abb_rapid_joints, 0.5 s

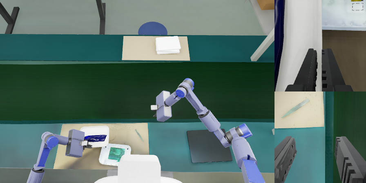R joints -29 78 49 -89 58 102 -39, 484 -87 231, -1 37 -93, 100 1 0, 30. L joints 71 73 -78 -108 -57 95 60, 311 313 88, 0 -63 -77, -100 -4 4, 4. Camera 44 -2 1351, 46 2 -89, 2 -100 -1
T_ROB_R: MoveAbsJ [-29.0,77.8,49.0,-88.6,58.4,101.6,-39.0], vmax, fine, tool0;
T_ROB_R: g_MoveTo 30.3;
T_ROB_L: MoveAbsJ [71.0,72.6,-77.7,-108.0,-57.4,95.4,60.2], vmax, fine, tool0;
T_ROB_L: g_MoveTo 3.6;

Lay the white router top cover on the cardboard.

T_ROB_L: MoveAbsJ [79.2,66.8,-88.9,-110.1,-60.8,97.6,70.0], vmax, fine, tool0;
T_ROB_L: g_MoveTo 0.0;
